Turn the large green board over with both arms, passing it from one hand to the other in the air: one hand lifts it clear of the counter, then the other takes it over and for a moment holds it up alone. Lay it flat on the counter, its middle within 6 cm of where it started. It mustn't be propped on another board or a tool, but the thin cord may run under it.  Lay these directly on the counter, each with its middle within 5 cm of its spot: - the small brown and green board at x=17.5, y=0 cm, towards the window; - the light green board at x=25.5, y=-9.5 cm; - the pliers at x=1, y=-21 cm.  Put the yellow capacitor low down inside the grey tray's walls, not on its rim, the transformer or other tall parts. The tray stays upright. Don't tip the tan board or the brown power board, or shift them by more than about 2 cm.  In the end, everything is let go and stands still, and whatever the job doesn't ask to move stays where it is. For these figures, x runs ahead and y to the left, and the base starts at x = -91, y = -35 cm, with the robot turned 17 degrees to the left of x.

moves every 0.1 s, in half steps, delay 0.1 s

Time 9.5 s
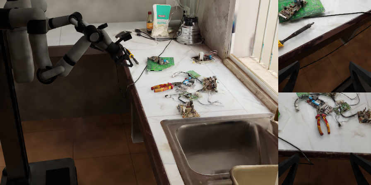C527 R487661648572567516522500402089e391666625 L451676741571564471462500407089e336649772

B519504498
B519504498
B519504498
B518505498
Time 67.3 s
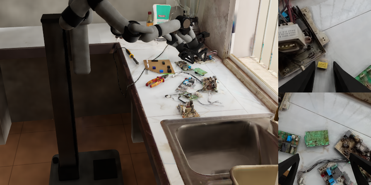C527 R579675698542587528556500417088e489622648 L580702749565573481472500404032e466649758

hold
L500500500500500500477
L500500500500500500477
L500500500500500500489
L500500500500500500492
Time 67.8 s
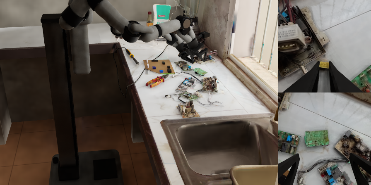C527 R579675698542587528556500417088e489622648 L580702749565573481472500404017e465649758

L500500500500500500492
L500500500500500500492
L500474500
L500448502
L503446507500486498490
L506460513500472498490
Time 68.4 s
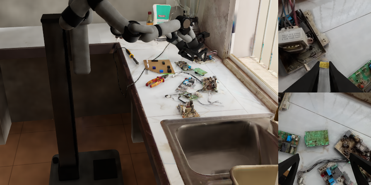C527 R579675698542587528556500417088e489622648 L580697751565574483474500403017e465649758

L502476510496466499490
L501484506496466501490
L503482509496464499490
L504478511498464498490
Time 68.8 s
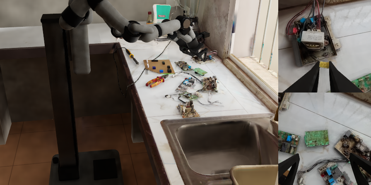C527 R579675698542587528556500417088e489622648 L581692755568574500499501400017e466650751

L502488502498480500490
L501494494
L500496498
hold
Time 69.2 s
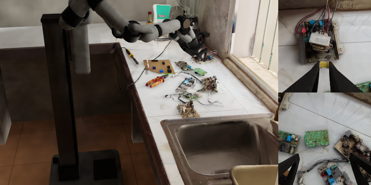C527 R579675698542587528556500417088e489622648 L581689756568573508511500401017e468649746

hold
L508512503
L515524506
L516524504
L516508498498502500490
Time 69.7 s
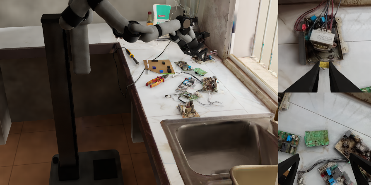C527 R579675698542587528556500417088e489622648 L582695758566574509513500401017e469648746

L519500497
L519500497
L514504498
L512504498
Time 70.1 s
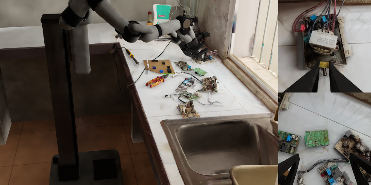C527 R579675698542587528556500417088e489622648 L584697758566575509513500401017e472644746

L512500498e512480490
L509498495e510486487
L506498489
L506498489
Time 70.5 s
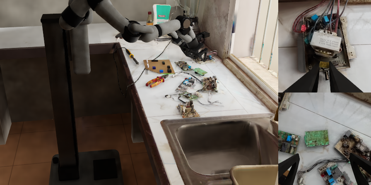C527 R579675698542587528556500417088e489622648 L585698759566574509513500401017e473642745

L505498495
L505496497
L503496496
L503496496
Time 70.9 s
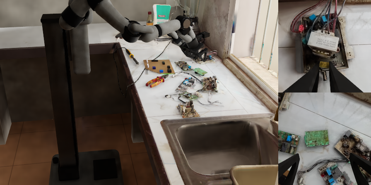C527 R579675698542587528556500417088e489622648 L585699758566574508513500401017e473641745

L503496496
L502496498
hold
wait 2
L500498500502500502514
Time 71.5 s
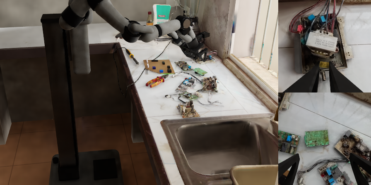C527 R579675698542587528556500417088e489622648 L585699758566574507512499401017e473641745

L500498500502500502510
L502496500500500500507
hold
hold
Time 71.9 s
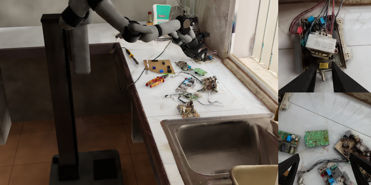C527 R579675698542587528556500417088e489622648 L586698758566574508511500401026e474641745

hold
L494482499
L490464498
L475454492500500500505
L459456492500500500505
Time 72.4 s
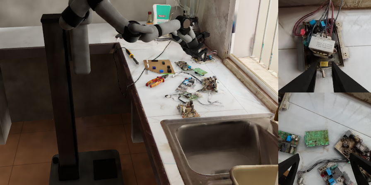C527 R579675698542587528556500417088e489622648 L585692757567574508512500401027e471644744

L440464493500500502512
L430468495499500504509
L456484497500500502505
L484500498
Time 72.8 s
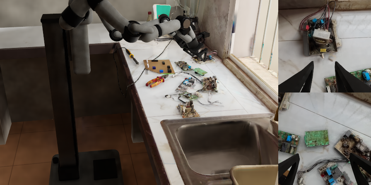C527 R579675698542587528556500417088e489622648 L575682756567574507512499401038e464654744

L494506497
L496504497
hold
hold
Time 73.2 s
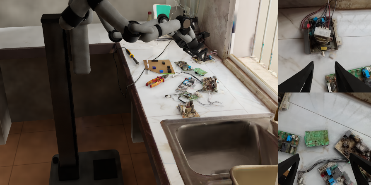C527 R579675698542587528556500417088e489622648 L574683756567574507512499401038e463655744

hold
hold
hold
hold
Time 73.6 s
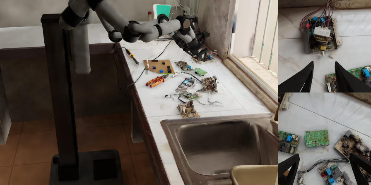C527 R579675698542587528556500417088e489622648 L574683756567574507512499401038e463655744

hold
hold
hold
hold
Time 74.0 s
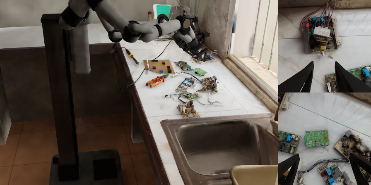C527 R579675698542587528556500417088e489622648 L574683756567574507512499401038e463655744

hold
hold
hold
hold
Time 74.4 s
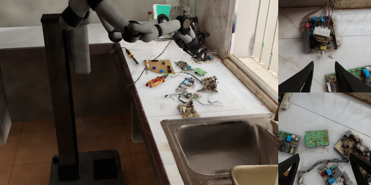C527 R579675698542587528556500417088e489622648 L574683756567574507512499401038e463655744

hold
hold
hold
hold
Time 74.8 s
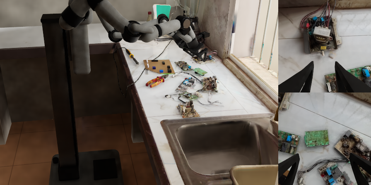C527 R579675698542587528556500417088e489622648 L574683756567574507512499401038e463655744

done
